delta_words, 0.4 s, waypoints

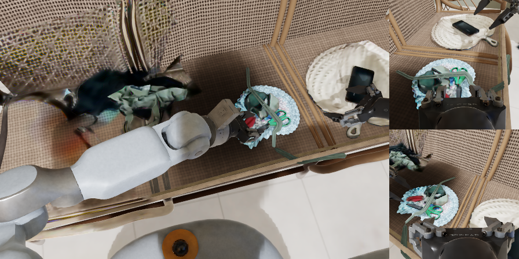R 375 864 465, -52 69 50, 69 0 72, 101. L 176 917 428, 65 65 40, 52 0 -85, 51. Camera 994, 0 91 41, 100 0 0

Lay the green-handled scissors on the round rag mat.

R right 0 tipaway 0 open 1 L left 31 up 38 near 24 tipaway 0 open 51
